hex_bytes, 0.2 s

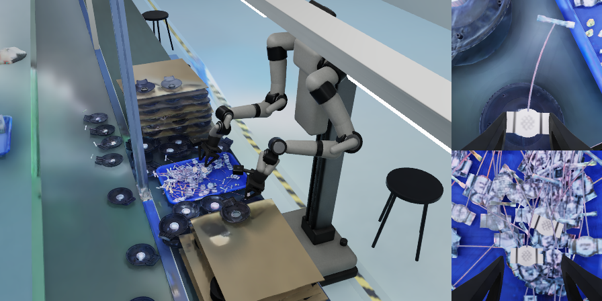R -99 1175 1630, -39 90 -21, -49 -1 87, 55. L 89 1176 1404, -43 90 4, 11 1 99, 38. Base. Camera 1245, 0 56 83, 100 0 0

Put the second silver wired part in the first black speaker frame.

7DA7B584481A7ED8086177867D88307FF7F77FEFFF800800800
